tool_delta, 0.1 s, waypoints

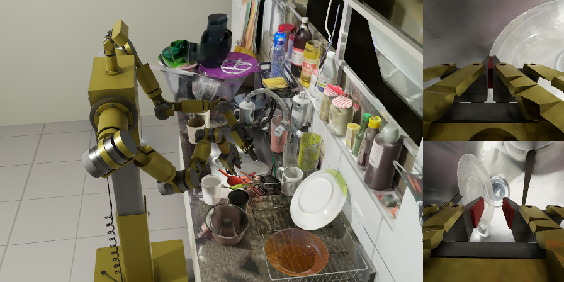R 122 1354 1728, 27 87 42, -47 50 -73, 32. L 230 1432 1936, 51 83 -22, -40 0 -92, 0. Camera 1462, 0 56 83, 100 0 0

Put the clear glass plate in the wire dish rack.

R498496537500500500501 L501501500500499500500
